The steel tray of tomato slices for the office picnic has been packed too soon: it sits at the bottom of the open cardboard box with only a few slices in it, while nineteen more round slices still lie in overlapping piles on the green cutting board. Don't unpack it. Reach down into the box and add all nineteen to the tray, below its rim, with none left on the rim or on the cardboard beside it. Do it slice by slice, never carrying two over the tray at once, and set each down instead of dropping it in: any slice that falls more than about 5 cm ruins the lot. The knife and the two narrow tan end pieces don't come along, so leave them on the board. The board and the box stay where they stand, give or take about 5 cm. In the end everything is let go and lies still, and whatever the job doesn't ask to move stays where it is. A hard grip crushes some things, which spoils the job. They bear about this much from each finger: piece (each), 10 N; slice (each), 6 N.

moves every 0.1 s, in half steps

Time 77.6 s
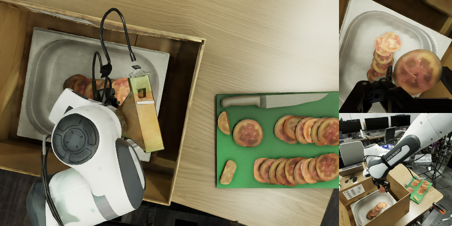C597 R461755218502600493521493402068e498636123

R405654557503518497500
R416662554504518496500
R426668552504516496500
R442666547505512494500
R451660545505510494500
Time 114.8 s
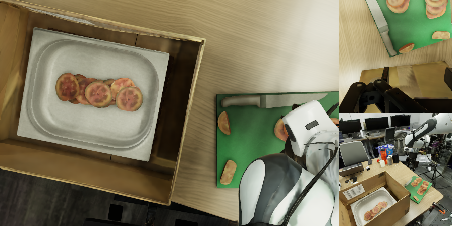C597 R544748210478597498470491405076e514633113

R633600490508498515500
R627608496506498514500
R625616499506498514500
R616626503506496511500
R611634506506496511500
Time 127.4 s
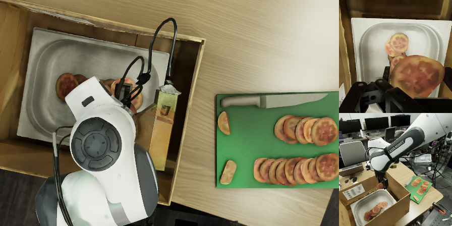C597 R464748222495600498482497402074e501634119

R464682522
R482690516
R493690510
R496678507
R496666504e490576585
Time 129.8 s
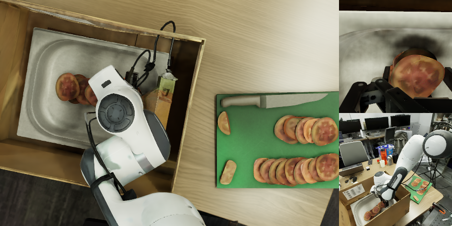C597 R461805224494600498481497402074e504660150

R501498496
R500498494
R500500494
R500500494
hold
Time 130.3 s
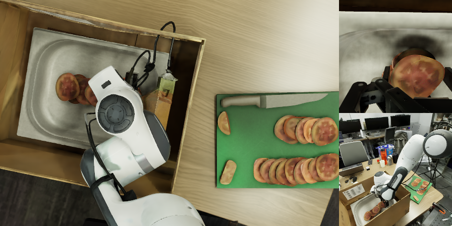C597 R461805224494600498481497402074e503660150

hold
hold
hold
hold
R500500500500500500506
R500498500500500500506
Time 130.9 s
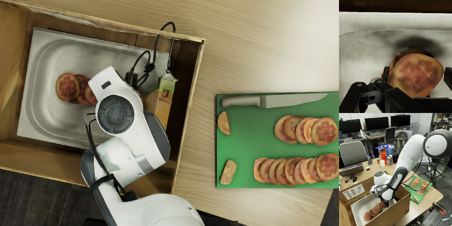C597 R461805224494600498481497402078e503660150

hold
hold
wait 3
R500478500
R500454500
R500416500
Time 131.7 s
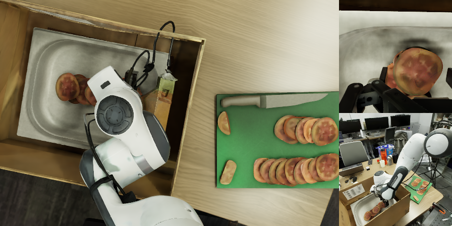C597 R461802225494600499481498402080e503658148

R500386494
R504354490
R508334485
R513322482494498500500
R519318479494496503500
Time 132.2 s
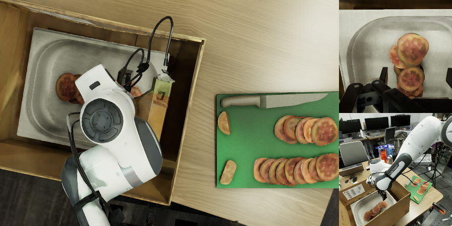C597 R461779226495600500479499402080e504646138

R531322477494496503494
R541326475494494503494
R568342472496494504495
R588356471496494504500
R619392470497494506500
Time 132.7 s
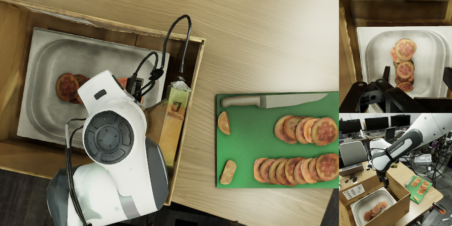C597 R473746224496600499478498402074e502633118

R638424466497494506500
R651460464497494506508
R658484465497494506508
R657504467498494509507
R654516467498494509500
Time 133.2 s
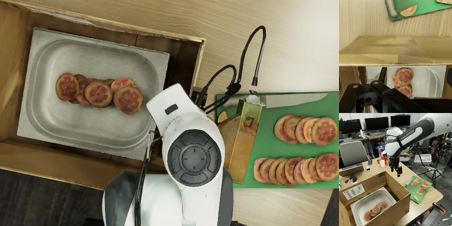C597 R504739218498600498478498403082e502630108

R650528471498494509500
R647538474500494508500
R643550481503492508500
R642562488503492508500
R640576494505494510500
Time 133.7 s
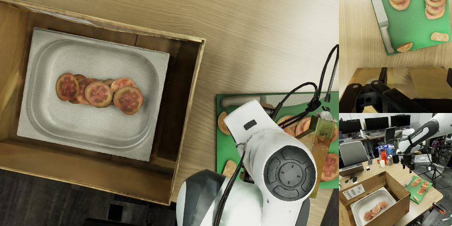C597 R533746210496600496477496403082e508630108

R642588498505496510500
R642602501505500512500
R640610503502502515500
R633620507502508521500
R632626514503514524500
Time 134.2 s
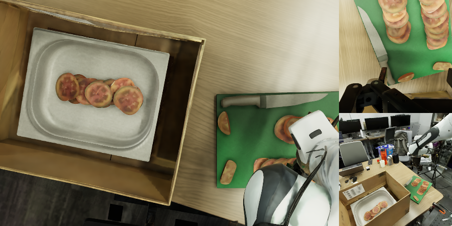C597 R559762204490599496472493404082e521636114

R624636521503516527500
R616644524503518530500
R595646529504514528500
R581644533505512524500
R560632535507506519500
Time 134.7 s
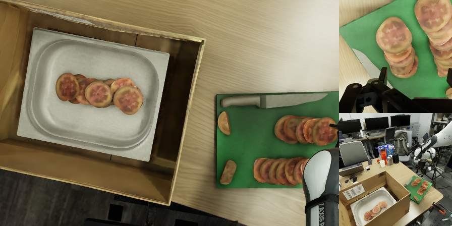C597 R577785200478597495461487409082e539649123

R543618536508504515500
R529594537509500511500e548578543
R520576534509498508500e532564537
R514550532509498505500
R509532529507496504500
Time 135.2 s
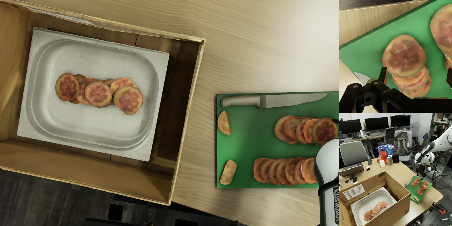C597 R582799202474597496460486410082e547659128

R506522527507496504500
R504516525507496504500
R505518524507496504500
R505518521507496504500
R505518518506498503500
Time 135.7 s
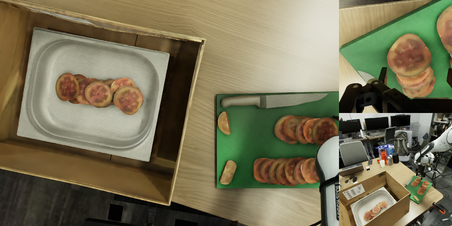C597 R582799204474596498461487409082e547660129

R504516514
R502510507
R502504504
hold
R500494500
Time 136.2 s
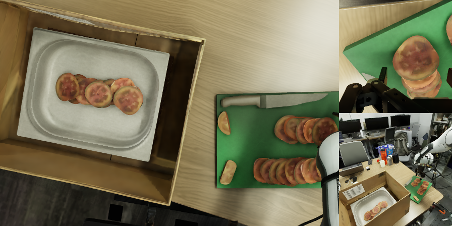C597 R582802205473596499461488409082e548662130

R499494499
R498496496
R497496494
R497496494
R497496494
R497496494
R497496494
R497496494
R497496494
R497496494
R498496496
R498496496
R499496499
hold
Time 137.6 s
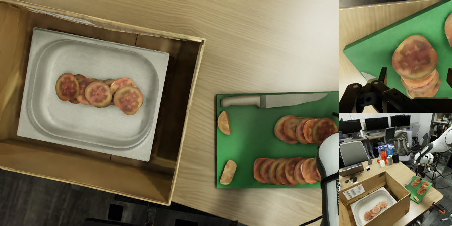C597 R582801205473596499461488409082e548662130

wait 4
R500508500
R501514499501504499500
R503520497503506497500
R503524497505506494500
R503526497505508494500
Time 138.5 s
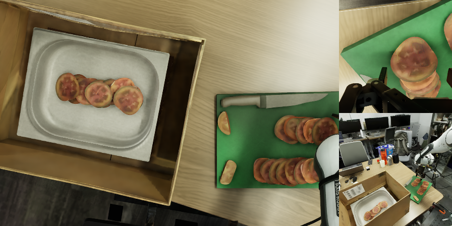C597 R582803204475597501460490409082e548662130

R503520500504506496500
R501518501
R503518503
R504522504
R504526504
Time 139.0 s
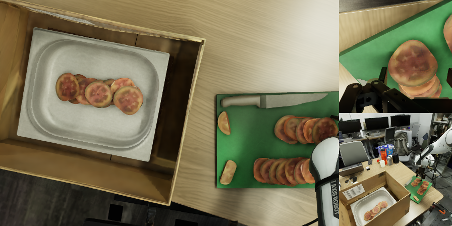C597 R582805203476597502458491410082e548662130

R503526506
R505530507
R503534508
R505530510
R505526510
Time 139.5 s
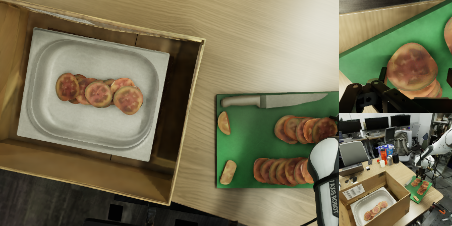C597 R582807202476597502458491410082e548663130

R506520511
R506518511
R506516511
R506516511
R506516511
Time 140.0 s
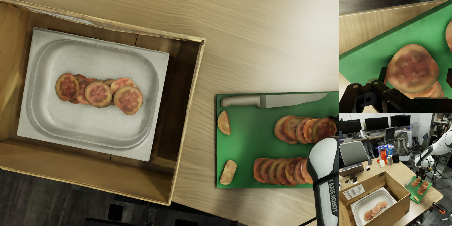C597 R582808203476597502458492410082e548663131

R505512510
R505508510
R505502507
R503498506
hold
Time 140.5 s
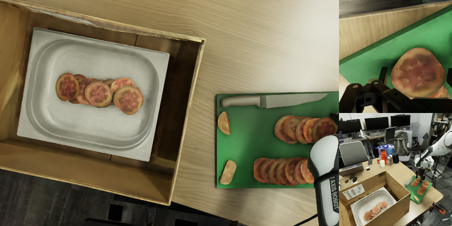C597 R583810204476597503457492410082e549665131

hold
R496498499
R494498497
R496498496
R496498496
R497498494
R497498494
R497500494
R497500494
R497500494
R498498496
R498498496
hold
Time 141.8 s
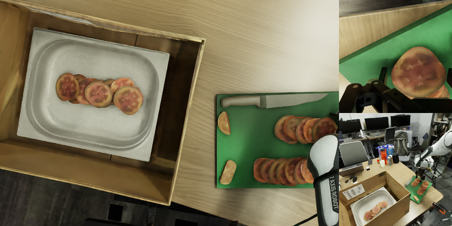C597 R582810204476597503457492410082e549665131

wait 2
R499496499500500500493
R500496500500500500493
R500496500500500500494
R501494499
R500478500
R501464501
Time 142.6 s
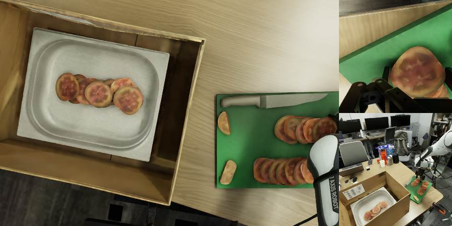C597 R582809204476597502457492410075e549664131

R503450503
R501444501
R501458499
R498474496
R497490494
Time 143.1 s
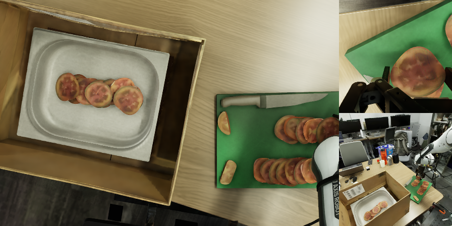C597 R583802205476597502458492410075e547661130

R497498494
hold
hold
hold
hold
hold
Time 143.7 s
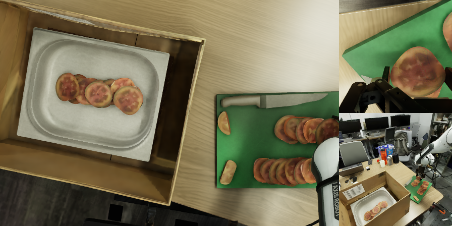C597 R583802204476597502458491410075e547660129

hold
hold
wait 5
R500480503
R497458503
R488422505
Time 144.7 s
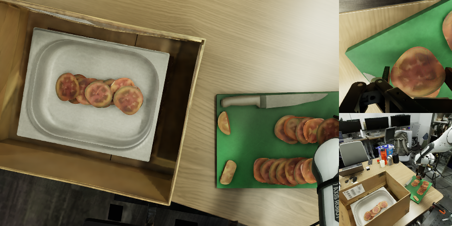C597 R583799205477597503458492410075e546658128

R476392503
R449364503
R431346502499500499500
R405346503
R387350503497500497500
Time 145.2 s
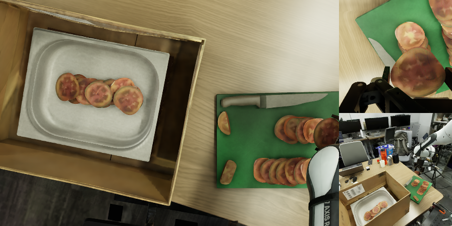C597 R574775208478597504459494409075e536646122

R371366505497500494500
R362376507495500493500
R353392510497500492500
R350400510497500492500
R346410512497500492500
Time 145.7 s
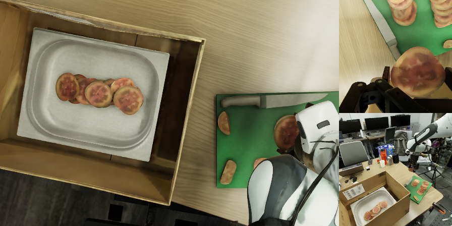C597 R548754212482598502460495408075e518634113

R345416514498500490500
R342426517498500490500
R341432518498500487500
R341440521496500486500
R343446522498500485500
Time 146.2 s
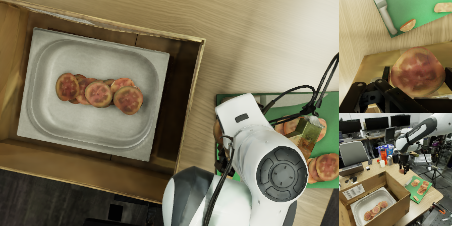C597 R517742216489599501461497408075e505629107

R346454525498498482500
R347460526496498480500
R346466531496498480500
R345468538496498483500
R341476545496498483500
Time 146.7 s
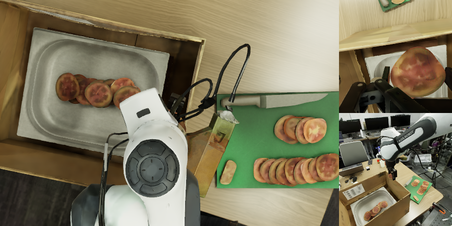C597 R485736218500600500463500407075e498629106

R340486552496498486500
R341518556495498488500
R343546560494498489500
R353580561495500490500
R359604561494500492500
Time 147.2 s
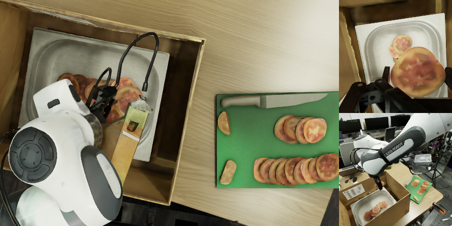C597 R456740221510599500466503406075e496634118

R371624559494502492500
R380638559494502492500
R395650556495502493500
R402658555495502493500
R414666554498502493500
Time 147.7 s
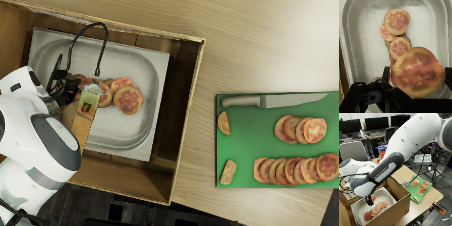C597 R436764224515599497468501405075e492648139

R419672554501502493500
R430670553503502494500
R442666550
R456648546
R468632544504504498500
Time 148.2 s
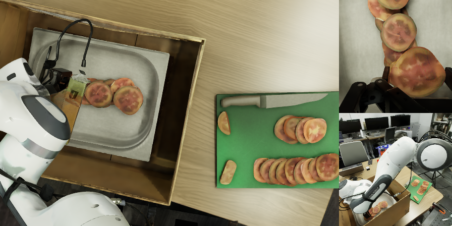C597 R425791226516598494468500405075e484665152

R478604542506504497500
R486582539506502497500e462568525
R489560536507502495500
R490546532507500495500
R491532527506500497500
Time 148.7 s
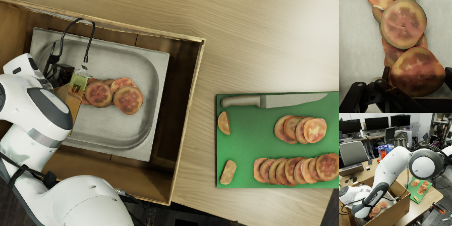C597 R424802228517598494467500405075e481673156

R491526525506502497500
R496522523506502497500
R497522521
R497524521
R495524520
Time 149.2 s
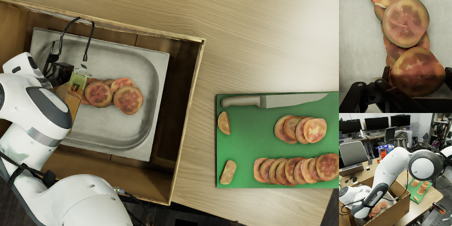C597 R424802230517598495467501406075e480674156

R495522517
R495516512
R498508509
R502502507
R504498504
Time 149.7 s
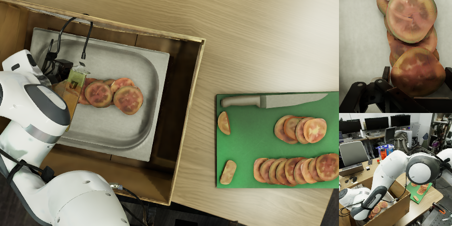C597 R423805232518598497467503406075e478677157

R504496501
R503496497
R504498496
R503498494
R503498494
R503498494
R503498494
R503498494
R503498494
R503498494
R503496497
R503496497
R501496499
R501496499
R500496497
R500496497
R500496497
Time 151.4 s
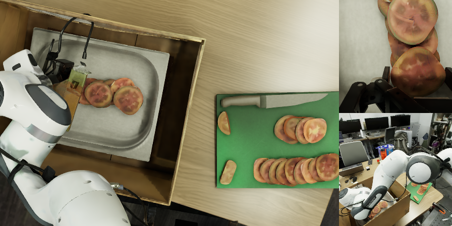C597 R423805232518598496467503406075e478677157

hold
hold
hold
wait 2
R499500501500500500505
R499500501500500500505
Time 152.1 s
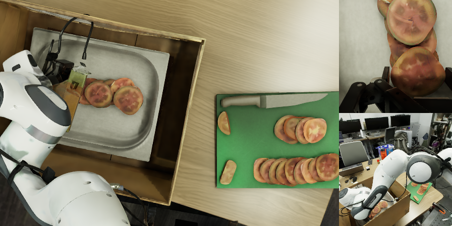C597 R423805231518598497467503406078e478676157

hold
hold
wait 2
R501478501
R504456501
R511416499
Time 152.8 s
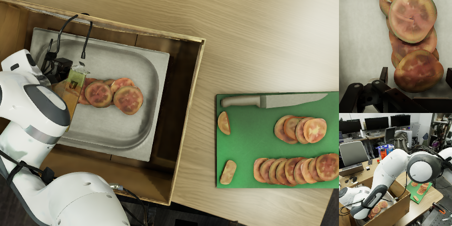C597 R423802232517598498467504406080e479674156

R522386493
R543354482497498500500
R557334473494494503500
R575326465493492505500
R589326459490490505500
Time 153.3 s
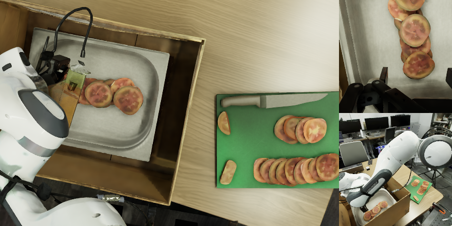C597 R429776234516599500467505406080e486659148

R601334454492488506494
R607344451490486508494
R616356449491484510495
R622364448492482512500
R635378449494480513500
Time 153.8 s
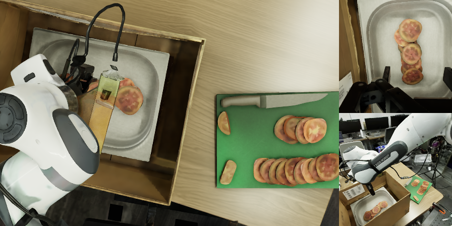C597 R447750231511599499472503404074e496643133

R642390447495478514500
R654418445495476517494
R660442445497476519494
R663472448500474521495
R662492455501474523500
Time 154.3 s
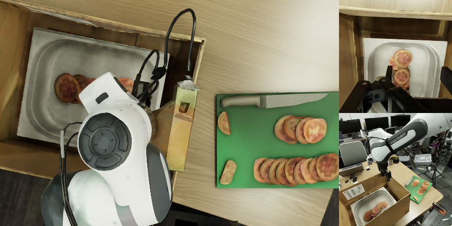C597 R481736222503600497485497401068e500631113

R661506462504474525500
R658514468507472525500
R656522474508472526500
R653526477511472526500
R649534481513474525500
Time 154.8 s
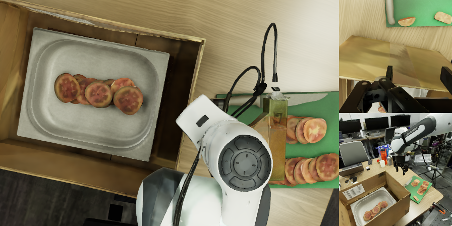C597 R515741213491600496499496400068e504630107

R648542485513476525500
R643554491512476522500
R640566497511478524500
R638582503512480522500
R635592509512480522500
